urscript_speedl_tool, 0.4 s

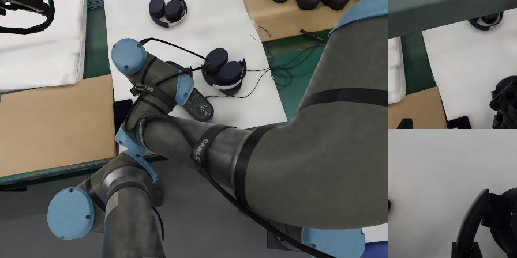R -181 696 361, -7 96 27, 81 -10 57, 10. L -333 316 331, 6 87 48, 100 -2 -9, 88. Camera 799, -4 96 28, 100 4 0

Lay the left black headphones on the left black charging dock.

speedl(in_tool([-0.210, 0.049, -0.031, 0.00, 0.00, -0.02]), a=5) # right
rq_move(254) # right
speedl(in_tool([0.000, 0.000, 0.000, 0.00, 0.00, 0.00]), a=5) # left
rq_move(0) # left
